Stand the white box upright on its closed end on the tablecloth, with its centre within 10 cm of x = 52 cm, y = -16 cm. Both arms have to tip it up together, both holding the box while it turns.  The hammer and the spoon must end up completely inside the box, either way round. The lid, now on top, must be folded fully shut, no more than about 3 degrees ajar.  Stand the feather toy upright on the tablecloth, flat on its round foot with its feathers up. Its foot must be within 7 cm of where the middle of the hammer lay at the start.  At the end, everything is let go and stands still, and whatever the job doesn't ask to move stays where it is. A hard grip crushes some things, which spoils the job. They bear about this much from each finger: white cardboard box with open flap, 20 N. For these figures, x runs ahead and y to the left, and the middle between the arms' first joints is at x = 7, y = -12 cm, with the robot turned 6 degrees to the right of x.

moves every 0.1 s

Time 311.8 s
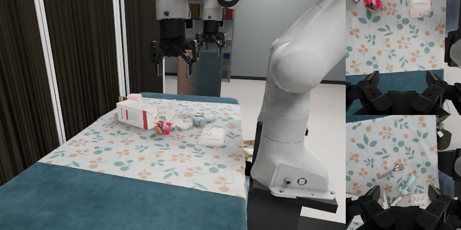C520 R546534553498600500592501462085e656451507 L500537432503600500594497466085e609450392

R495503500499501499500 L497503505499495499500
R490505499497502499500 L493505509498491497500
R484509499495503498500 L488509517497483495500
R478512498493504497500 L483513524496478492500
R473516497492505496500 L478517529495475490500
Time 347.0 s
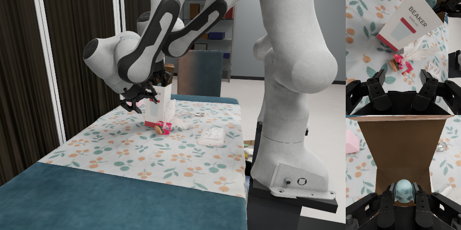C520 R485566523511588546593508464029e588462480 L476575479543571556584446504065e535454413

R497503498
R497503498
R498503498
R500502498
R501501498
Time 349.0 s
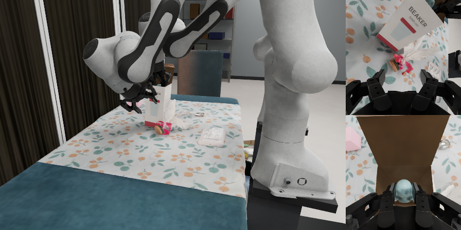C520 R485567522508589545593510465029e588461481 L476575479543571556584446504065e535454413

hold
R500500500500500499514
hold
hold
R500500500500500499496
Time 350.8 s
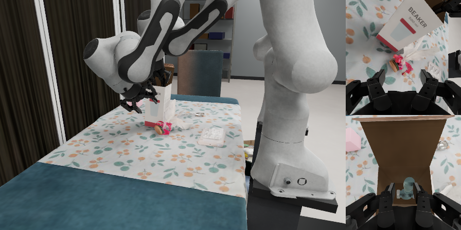C520 R484564522509589545593509464033e589460482 L476575480543571555584447504065e536454413

R514453495496503506500 L503502498494508510500
R516461495496503506500 L503502497494507509500
R528474492491506508500e541467536 L505500496493509511500
R538487491488509511500 L506500494493509513500
R544497491486511513500 L507500493492510514500
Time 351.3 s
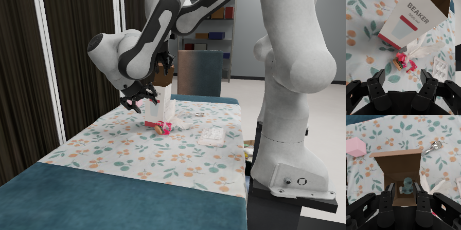C520 R489547520502592539589516458033e601452488 L475577481540578548589455500065e537453415

R537506491487508511500 L508499493494508511500
R538513489486509512500 L509499492493509512500
R538514488484510514500 L508500491493510513500
R541509488484512517500 L509501491492511514500
R543504494486513519500 L510501491492511515500
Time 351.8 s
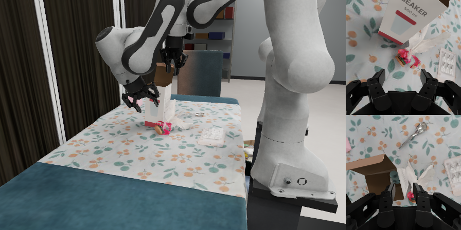C520 R501548515492598518580517443033e618448492 L476577481534586539594466494065e541451416

R544501500488513520500 L510500491491511515500
R543503512489513520523 L510500491491512515500
R541507521489513520523 L509499491491512515500
R537514532489513518520 L509499491492511515500
R533521538489512517511 L509499491492510515500
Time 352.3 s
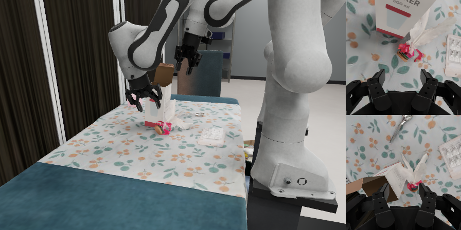C520 R512547517472596504566522428055e637451488 L477578481524593527596479484065e546449417

R528526543489511515500 L509499491491510515500
R525529544490510513500 L509499492491510515500
R522530543491510511500 L510499493491510515500
R520531542491509510500 L510499495492509514500
R518533540490509510500 L511499496492509514500
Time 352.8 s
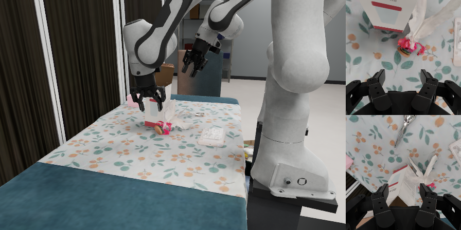C520 R518553533455589495553522418056e641449495 L479579481512598517596493472065e550448418

R518534540490508509500 L511500497492509514500
R518537540491508508500 L512501499492509515500
R519538541491509507500 L513502501492509515500
R520540539491509507500 L514503503492509515500
R521542538491509506500 L514503505492509514500
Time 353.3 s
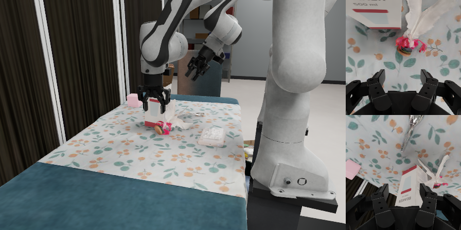C520 R522560547441580488542517411056e635444508 L482582483498600507592504461065e553447420

R521545534491509506500 L514503506493509514500
R521547529490509506500 L514503507493509514500
R521551520489509507500 L514504507494509514500
R523555516489509507500 L514505508494509513500
R524555509490509505500 L513505507495509512500
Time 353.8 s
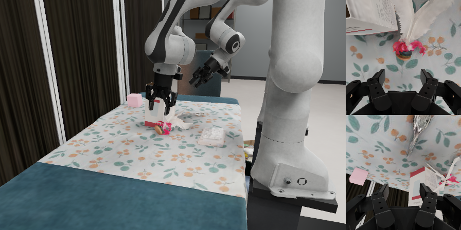C520 R526572556428567485530511405056e625442518 L486583487482598498585514450065e554447421

R525553503491507503500 L511505506495508511500
R525549497492506501500 L509506505496506509500
R523540495494504498500 L506505503498504506500
R523536493495503498500 L505505502498504505500
R522532492495503498500 L504505501498504504500
